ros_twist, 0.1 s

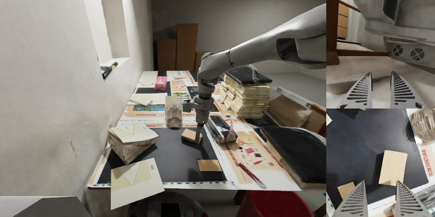R 310 -160 75, 1 -1 -100, 94 -34 1, 81. L -144 245 -164, 76 8 -65, -62 -20 -76, 53. Base. Camera -236 26 576, 86 1 -51, 0 -100 -1

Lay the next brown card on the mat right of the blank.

right_twist: {linear: {x: 0.042, y: 0.020, z: -0.016}, angular: {x: -0.01, y: -0.01, z: -0.13}}
right_gripper: {position: 0.082}
left_twist: {linear: {x: 0.000, y: 0.000, z: 0.000}, angular: {x: 0.00, y: 0.00, z: 0.00}}
left_gripper: {position: 0.054}
cmd_vel: {linear: {x: 0.000, y: 0.000}, angular: {z: 0.00}}
